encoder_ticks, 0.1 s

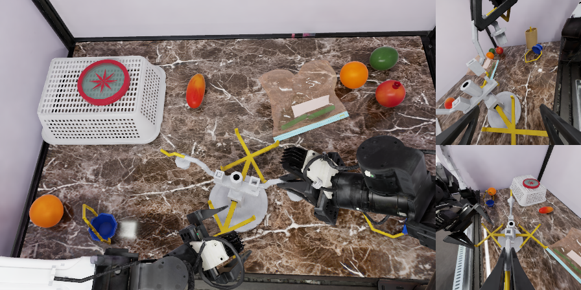R joints 58 67 62 -28 -15 -9, 176 -74 281, 25 82 -51, 95 -30 -1, 8. L joints -88 77 38 14 -32 6, 107 18 184, 56 -75 -36, -83 -48 -30, 94. Camera -6 -5 850, 41 8 -91, 4 -100 -7
2713,2809,2759,1735,1876,1943,8,1050,2920,2484,2205,1679,2113,94

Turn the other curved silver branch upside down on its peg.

2705,2799,2738,1743,1881,1946,0,1053,2941,2485,2218,1667,2100,95
